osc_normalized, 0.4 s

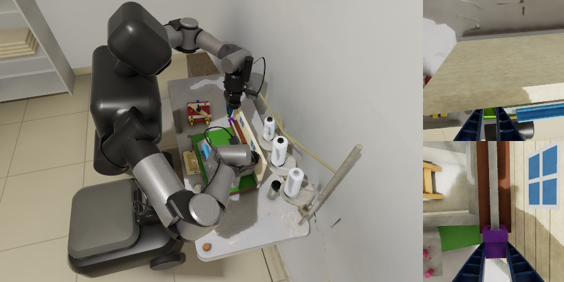R 402 -184 168, 45 27 -85, 88 4 47, 22. L 382 99 197, -7 -9 -99, 0 -100 9, 13. Camera 115 -677 1085, 14 58 -80, 97 -23 0

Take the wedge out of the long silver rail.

[-0.006, 0.008, 0.000, 0.008, 0.000, 0.000, 1.00, -0.050, 0.005, 0.067, 0.000, 0.003, -0.006, 1.00]
